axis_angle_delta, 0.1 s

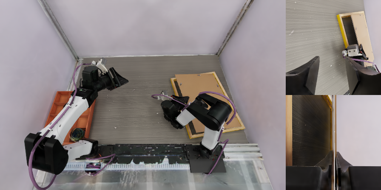R 308 -238 81, 85 -50 -14, 4 -20 98, 5. L 332 136 231, 69 -59 -41, -17 -69 70, 48. Camera -115 14 859, 50 2 -87, 0 -100 -2

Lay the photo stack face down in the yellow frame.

right position: -0.1 0.1 -0.2; rotation: 0.62 -0.63 -0.48 1.1; gripper: 0.0
left rotation: -0.16 0.75 -0.65 0.1; gripper: 4.8
